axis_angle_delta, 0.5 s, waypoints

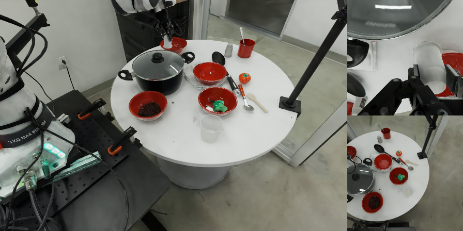R 688 200 155, 30 0 -95, 0 100 0, 40. Camera 61 -467 594, 45 47 -75, 69 -72 -4

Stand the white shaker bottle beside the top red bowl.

position: -0.8 5.8 -4.6; rotation: 0.09 -0.38 0.92 2.8; gripper: 0.0
